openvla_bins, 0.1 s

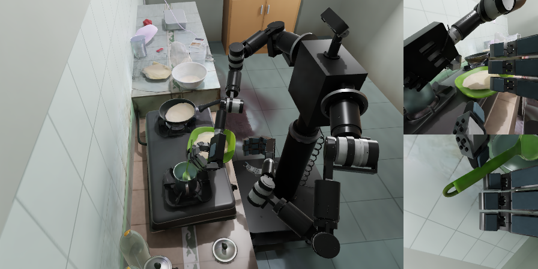R -62 92 1273, -96 -19 -22, -7 -56 82, 7, tips -113 -72 125, -93 -90 117, -63 -100 112, -41 -118 108. L 207 113 1355, -94 5 33, 12 -88 46, 40, tips -110 65 132, -108 112 132, -83 129 132, -60 148 124. Camera 1310, 0 -71 -71

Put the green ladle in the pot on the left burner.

128 129 128 128 128 128 12 128 128 128 128 128 128 128 128 128 128 128 128 128 128 128 128 128 128 88 128 128 128 128 128 128 128 128 128 128 128 128
